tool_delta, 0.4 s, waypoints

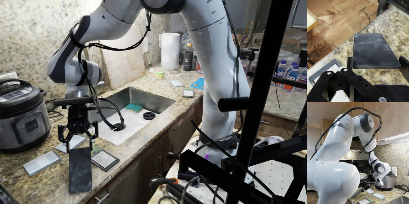R -263 494 558, 16 67 -72, -98 0 -21, 75. Camera 577, 0 47 88, 100 0 0

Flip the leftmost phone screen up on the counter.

R476538504521455471486
